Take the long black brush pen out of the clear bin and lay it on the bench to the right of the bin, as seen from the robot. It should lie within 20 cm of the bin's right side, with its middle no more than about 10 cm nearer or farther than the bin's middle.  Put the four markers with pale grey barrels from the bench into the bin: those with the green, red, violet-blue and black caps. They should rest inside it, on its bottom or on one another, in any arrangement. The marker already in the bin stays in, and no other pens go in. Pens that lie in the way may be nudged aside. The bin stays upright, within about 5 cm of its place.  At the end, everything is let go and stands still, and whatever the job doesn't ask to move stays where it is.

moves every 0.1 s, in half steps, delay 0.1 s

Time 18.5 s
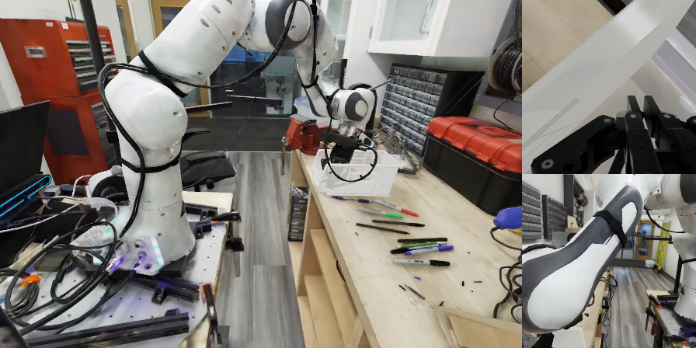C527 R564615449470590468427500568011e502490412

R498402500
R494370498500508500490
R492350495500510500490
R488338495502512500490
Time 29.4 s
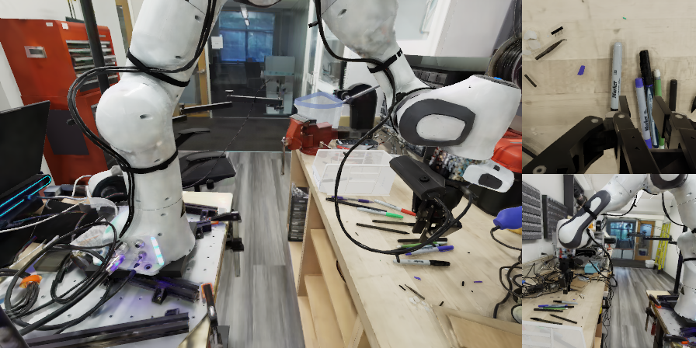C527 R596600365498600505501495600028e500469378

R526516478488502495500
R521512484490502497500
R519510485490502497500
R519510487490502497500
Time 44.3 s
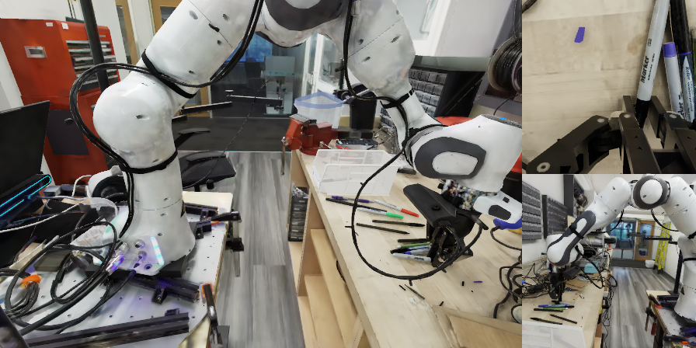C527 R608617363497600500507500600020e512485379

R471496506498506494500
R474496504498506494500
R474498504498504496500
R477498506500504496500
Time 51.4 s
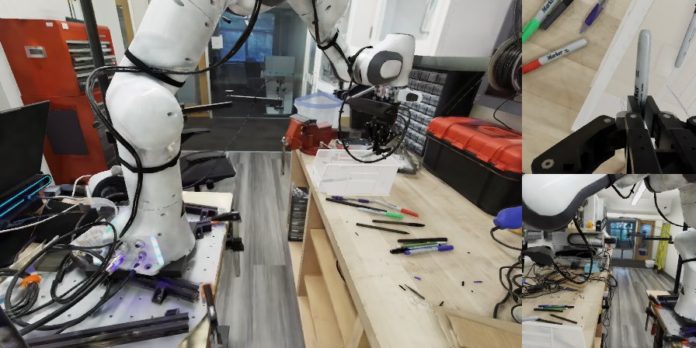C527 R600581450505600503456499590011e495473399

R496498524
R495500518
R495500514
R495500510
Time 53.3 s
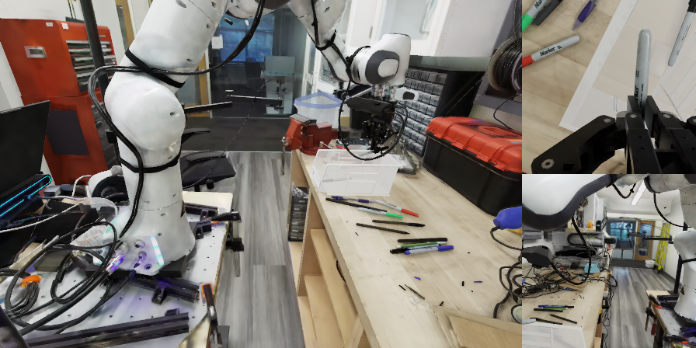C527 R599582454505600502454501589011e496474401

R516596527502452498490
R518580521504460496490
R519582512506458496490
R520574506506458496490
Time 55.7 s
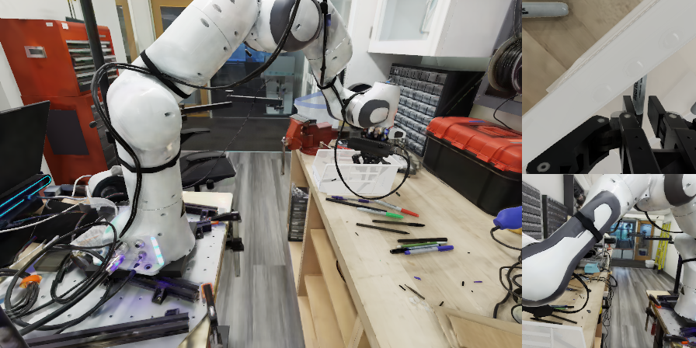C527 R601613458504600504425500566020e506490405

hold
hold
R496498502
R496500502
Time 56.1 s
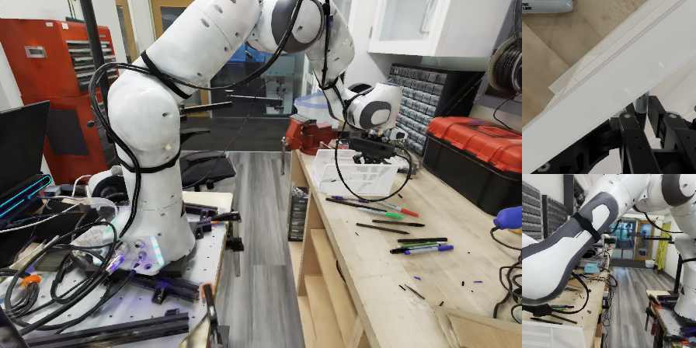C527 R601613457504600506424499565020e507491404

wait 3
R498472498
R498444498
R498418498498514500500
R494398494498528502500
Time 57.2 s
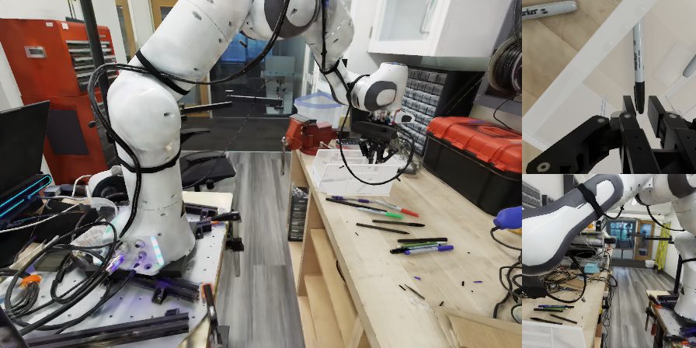C527 R604597457506600505436500577020e503484403

R487414463497562508500
R489418455497564508500
R494430443499564508508
R495440435499564508508
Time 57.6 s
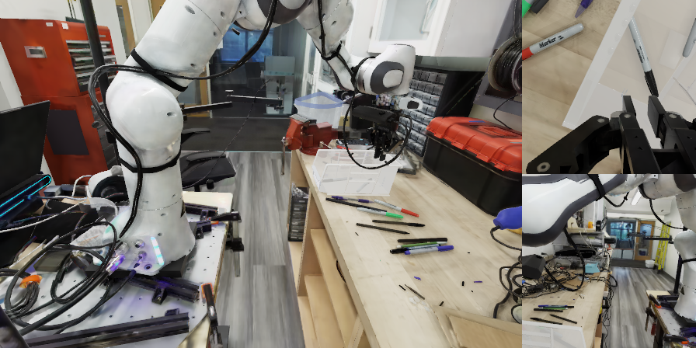C527 R605586452507600502460501592021e500479402

R497458430499564508506
R498474426499564508500
R496494425501564508500
R496508425501564508500
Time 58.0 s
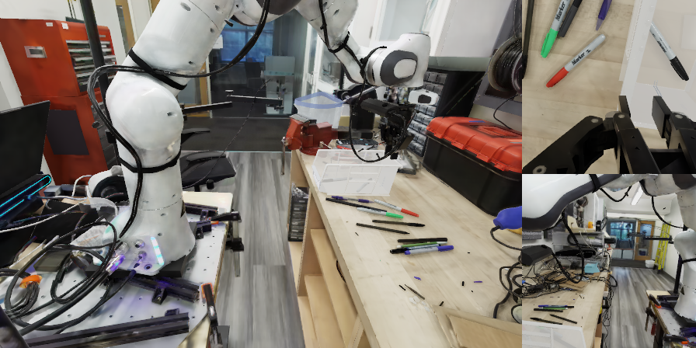C527 R609581441506600500488501599028e499476400

R495522429503564508500
R497530434503564508500
R500542442503564508500
R506554448504564506500
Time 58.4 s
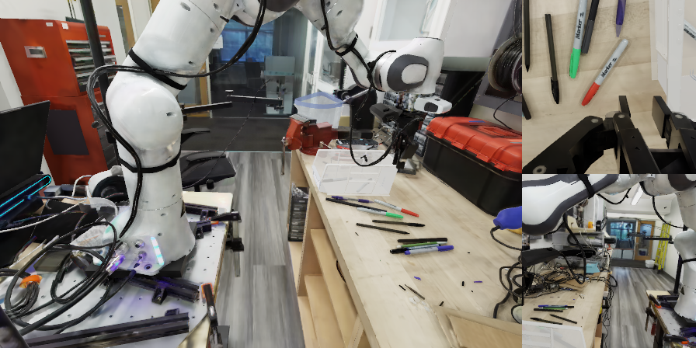C527 R610584429503600498516501599028e500477398

R504542470504546504500
R508546481504544502500
R507542488504542502500
R507542488504542502500
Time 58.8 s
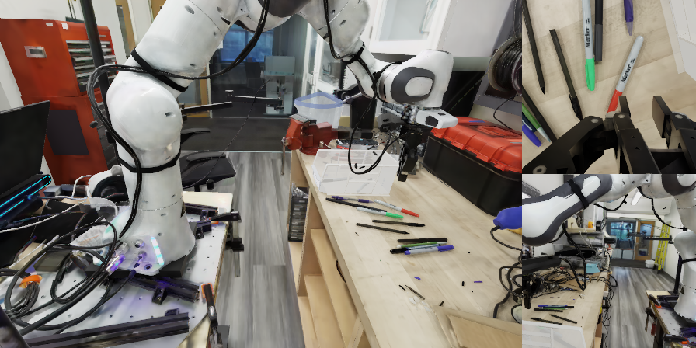C527 R610592423501600498538501593028e502479398

R507530492502532500500
R506526496502528500500
R506522502504526500500
R504520504504526500500
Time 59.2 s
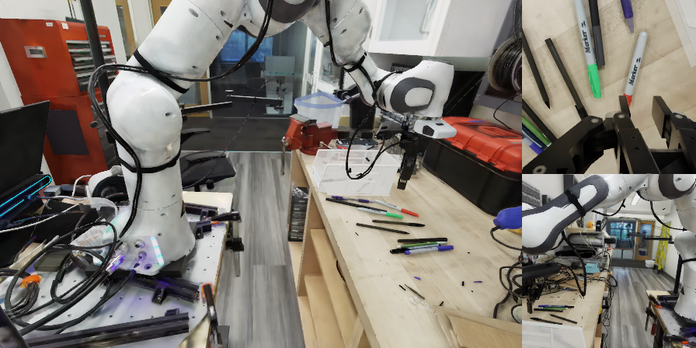C527 R611597421500600498549501587028e504482398

R506520504504524500500
R506520502502522500500
R506520502502522500500
R506518502502522500500
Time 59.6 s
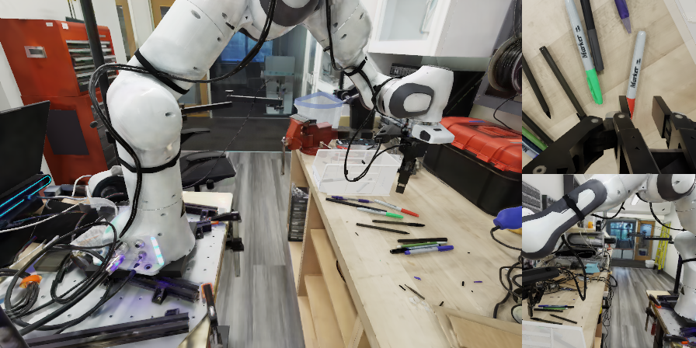C527 R611600420500600499556501583028e505483399

R506514504502520500500
R506508506502516500500
R505502508502512500500
R505500508502510500500
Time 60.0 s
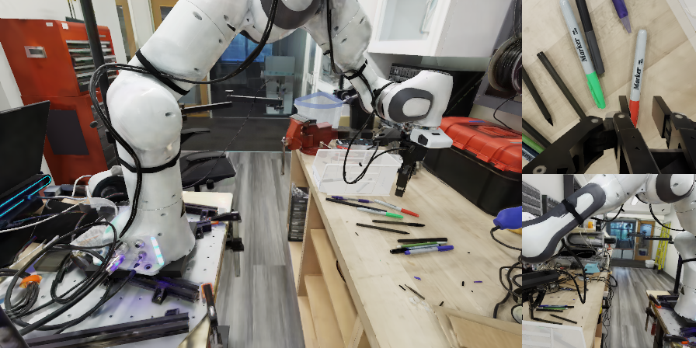C527 R611602420500600499560501580028e505484399

R505498508502510500500
R506498506502508500500
R504500506
R502500504
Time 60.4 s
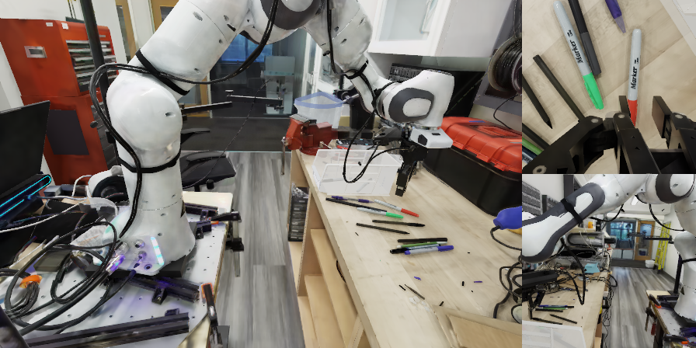C527 R612602420500600500564500577028e506484399

R498502504
hold
hold
R496498498
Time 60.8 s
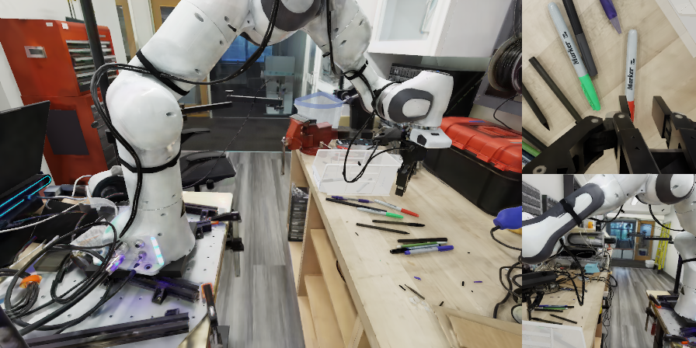C527 R612603421500600500564500577028e506485400

R496498498
R498498498
hold
hold
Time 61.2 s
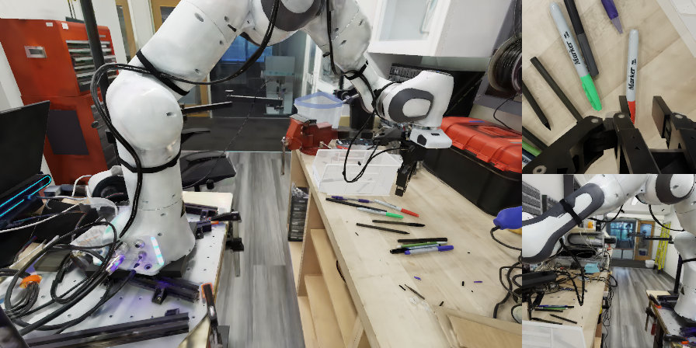C527 R612603421500600500564500577028e506485400

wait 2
R500522498
R500542498
R500548498
R504554498
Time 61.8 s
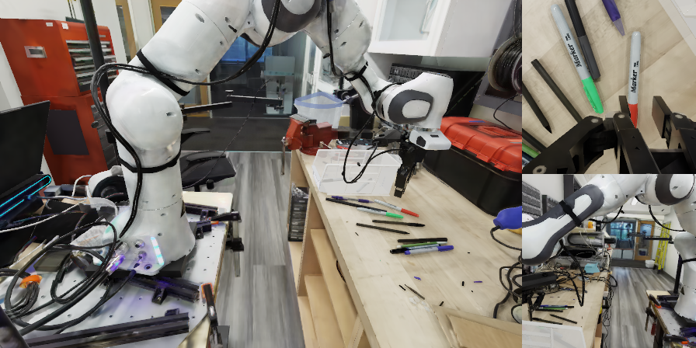C527 R610606420498600499564502576028e506486400

R510550501
R512542503
R514534505502498494500
R513528507502498494500
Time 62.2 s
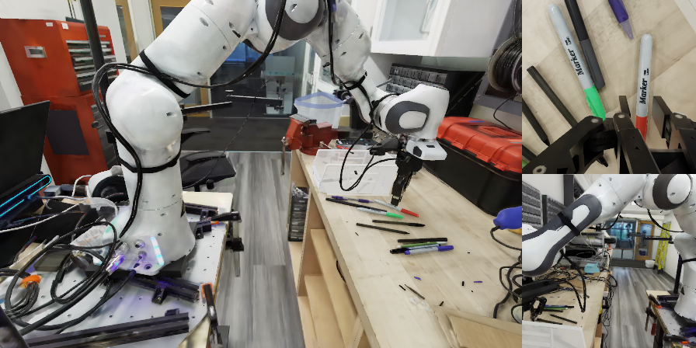C527 R610612420497600498565503576028e508489401

R513524507504498494500
R512520507504498496500
R512520505504498496500
R512522505504498496500
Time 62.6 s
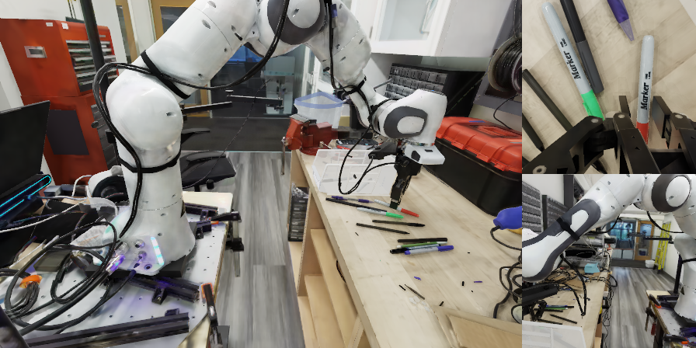C527 R610614420498600498565503576028e509491402

R514518505504498494500
R514516505504496494500
R514512505504496494500
R512510505504496496500
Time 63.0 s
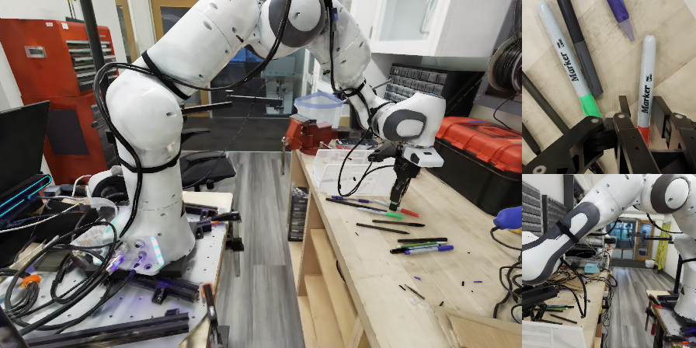C527 R610616420498600498565503576028e509492402

R512508505504498496500
R512506503504498496500
R510506503504498496500
R510506503504498496500
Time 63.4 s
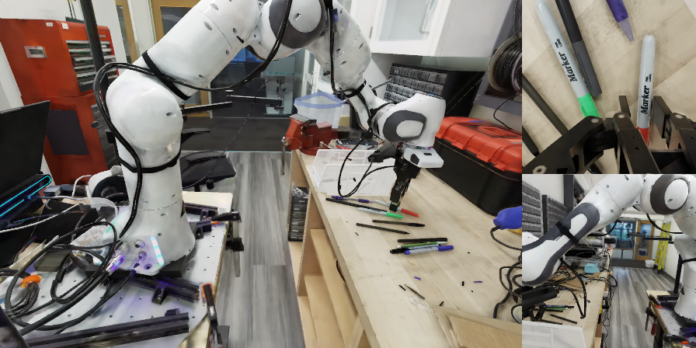C527 R610617420498600498565503576028e509492402

R508504503
R506504502
R504502500
hold
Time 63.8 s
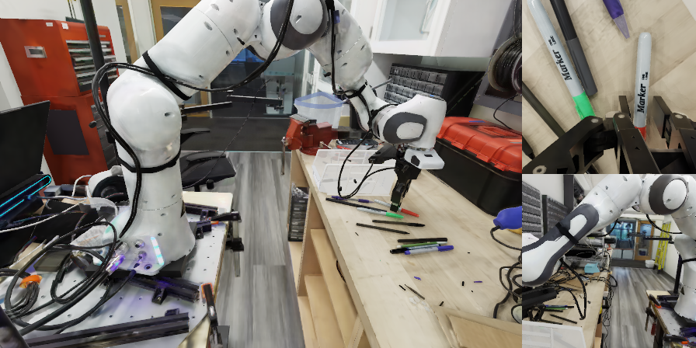C527 R612617420499600500565501576028e510493401

hold
hold
hold
R498500500
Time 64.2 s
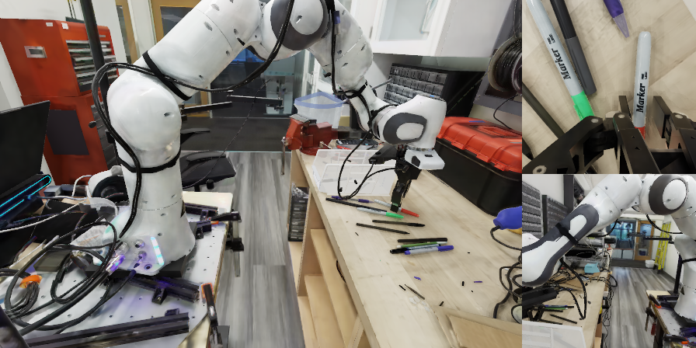C527 R612617420499600500564500577028e510493401

R498502500
R498502500500500500472
R498502500500500500472
R500502500500500500475
R500502500500500500485
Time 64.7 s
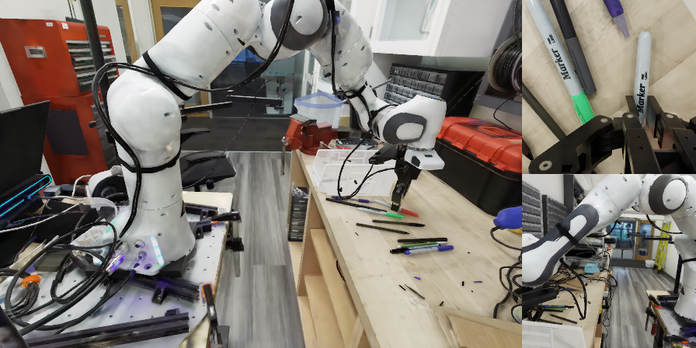C527 R612617420499600500564500577013e510493401

R500502500500500500489
R500502500500500500489
R500502500500500500489
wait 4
R500478500
R500452500
R498420502500492500490
R494390502500484500490
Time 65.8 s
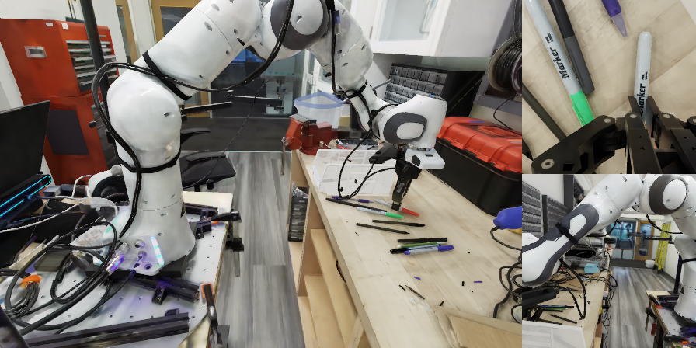C527 R613616421500600501564499577011e510492401

R484376501498472502490
R476374500496460504490
R466382501494452506490
R460392505494450506490
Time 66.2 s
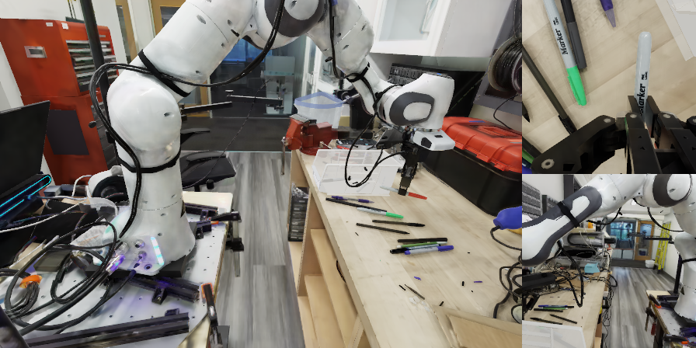C527 R615602423502600502552497585011e507486399

R453402514494448506490
R448408520494448506490
R440420529494446506490
R435426537494446506490
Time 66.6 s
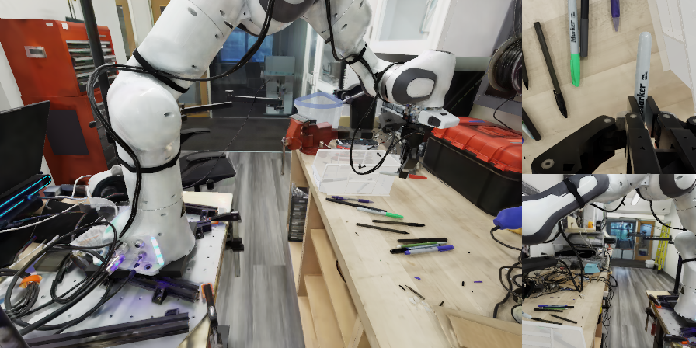C527 R613589428502600502529497596011e503480398

R430442545494446504490
R428452549494446504490
R426468550494446504490
R426476550492446503490
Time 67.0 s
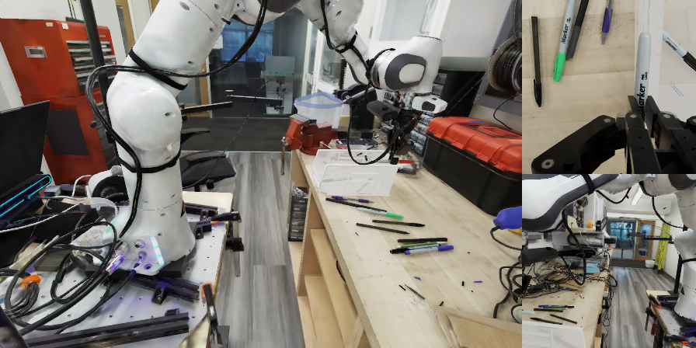C527 R607583437501600503502497600011e499476398

R430484545492450503490
R439488537492456501490
R448488526492462501490
R461486509492474499490
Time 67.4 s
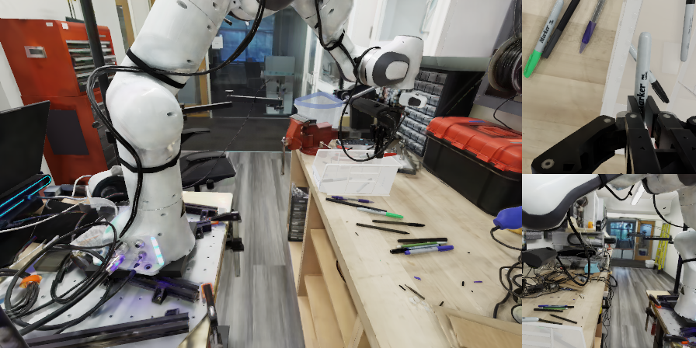C527 R599583448500600503478497597011e497474400

R466484503494478500490
R470482500494482500490
R470482500494482500490
R472482500494484498490
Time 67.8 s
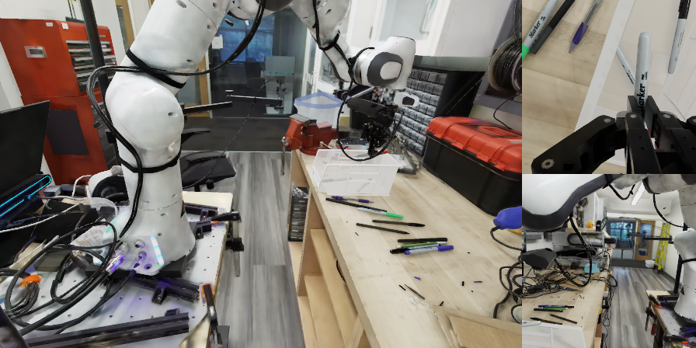C527 R596583452499600503466497594011e496474400

R472482500492484497490
R472482500492486497490
R474482500494486498490
R476482498494488498490
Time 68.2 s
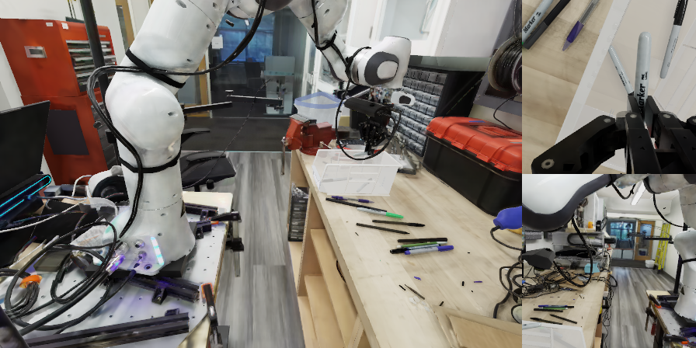C527 R595583454499600502461497592011e496474401

R481482490494492498490
R483484487494494498490
R485484483494496498490
R485484483494498498490
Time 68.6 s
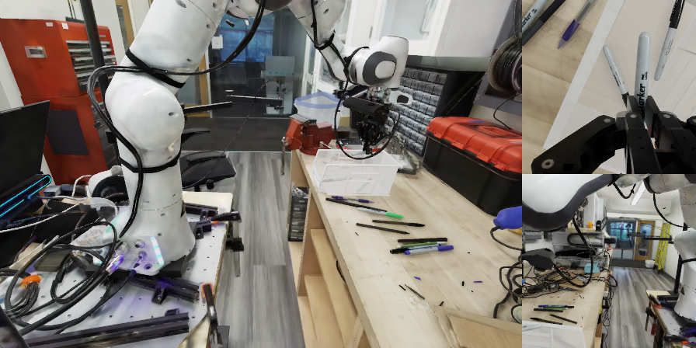C527 R594583455499600503457497590011e495474401

R485484483494498498490
R485482483494498498490
R487484487494500498490
R489488491
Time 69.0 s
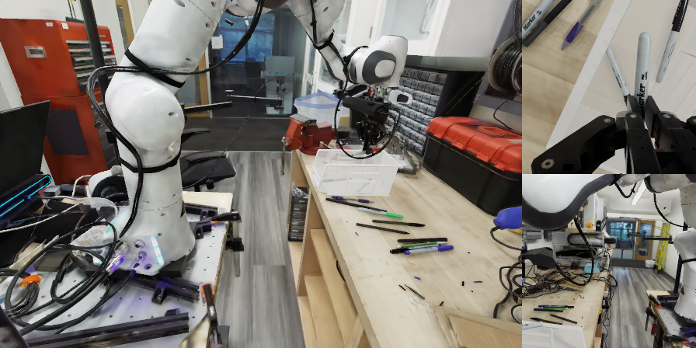C527 R593582454499600501456498590011e495473401

R492494495
R498500496
R502502498
R504504498
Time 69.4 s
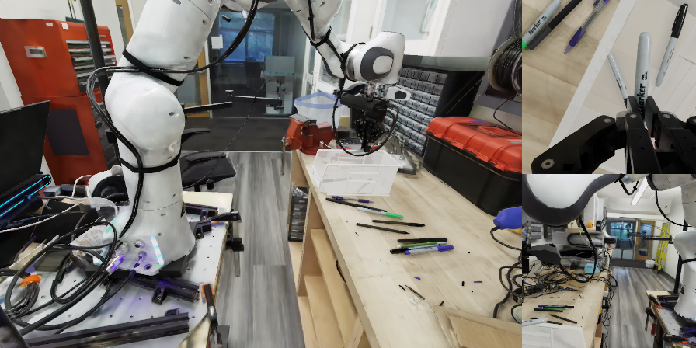C527 R591580453500600500456500590011e493471400

R506504500
R506502502
R504502502
R504502504
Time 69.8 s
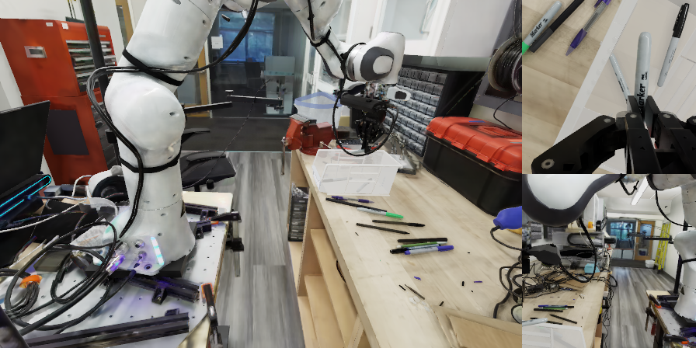C527 R591580453500600500457500590011e493471400

R504502502
R506502502
R506502502
R506502502
R511528513500488500490
R514552523500476500490
R516580527500462500490
R516598527502454502490
R514582521502460502490
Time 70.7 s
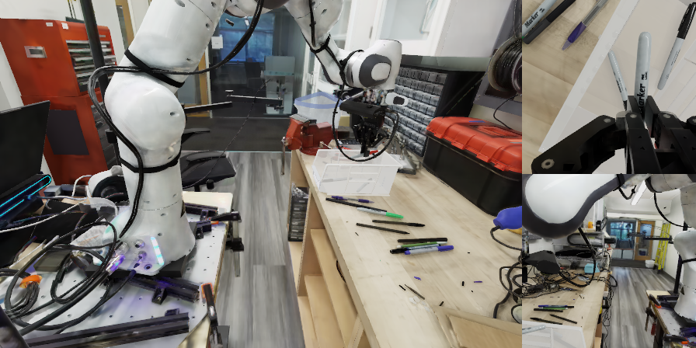C527 R592587455500600499449501586011e495474402

R513582513504458502490
R513574507504458502490
R512560503504462502490
R510554503504472502490
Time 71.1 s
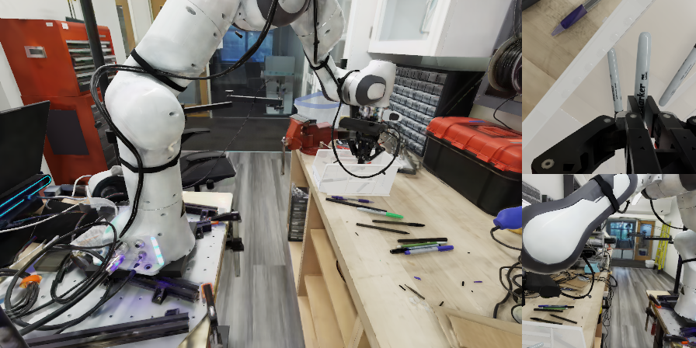C527 R592600457500600498434502575011e499480405

R510546503504482500490
R508540505506486500490
R508534505506490502490
R506528504506492502490
